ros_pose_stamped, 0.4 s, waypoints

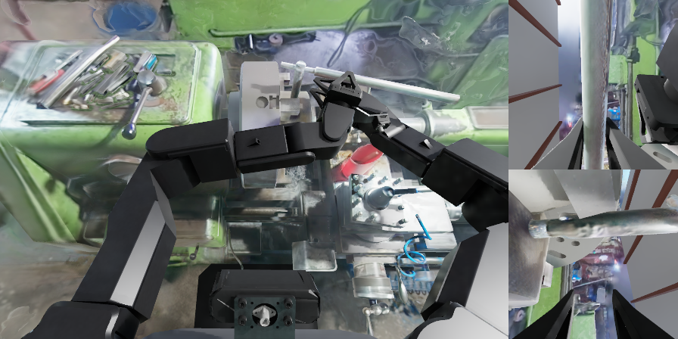R 597 -155 13, 59 81 3, 2 -5 100, 37. L 529 -197 110, 94 -35 1, 1 -1 -100, 20. Camera 111 7 547, 41 1 -91, 1 -100 0
right_pose: {position: {x: 0.5966, y: -0.1546, z: 0.0127}, orientation: {x: 0.229, y: 0.659, z: 0.686, w: 0.207}}
right_gripper: {position: 0.0368}
left_pose: {position: {x: 0.5293, y: -0.1969, z: 0.1095}, orientation: {x: -0.403, y: 0.577, z: -0.583, w: 0.405}}
left_gripper: {position: 0.0202}

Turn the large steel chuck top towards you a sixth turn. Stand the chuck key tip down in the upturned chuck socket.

right_pose: {position: {x: 0.5965, y: -0.1547, z: 0.0128}, orientation: {x: 0.229, y: 0.659, z: 0.686, w: 0.207}}
left_pose: {position: {x: 0.5316, y: -0.1956, z: 0.1025}, orientation: {x: -0.404, y: 0.581, z: -0.579, w: 0.405}}
left_gripper: {position: 0.0000}
